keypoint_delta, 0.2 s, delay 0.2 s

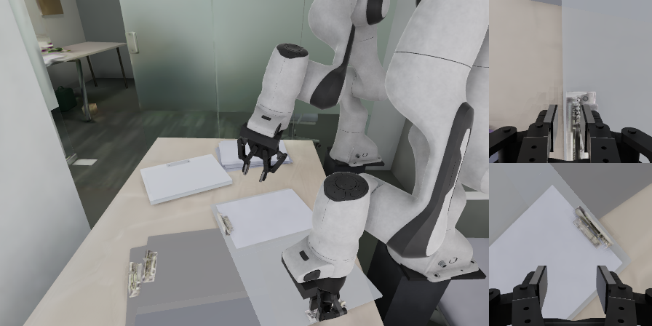R 30 416 669, -22 97 6, -90 -23 37, 40. L 163 590 385, 0 100 1, -33 -1 94, 20. Camera 636, 0 50 87, 100 0 0

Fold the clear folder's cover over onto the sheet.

R501487515484499509491494500 L499504500498501504501501496
